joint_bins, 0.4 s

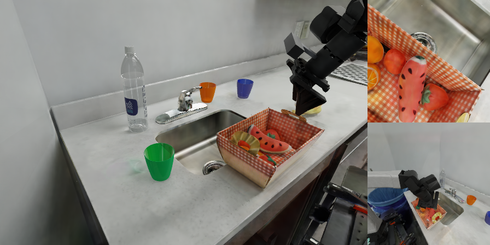R joints -22 89 83 -61 -22 -58, 327 -104 167, 49 20 -85, 60 -78 16, 70. Camera 87 469 418, 69 -51 -50, -59 -81 1

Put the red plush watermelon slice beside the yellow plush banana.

158 137 119 156 140 158 239
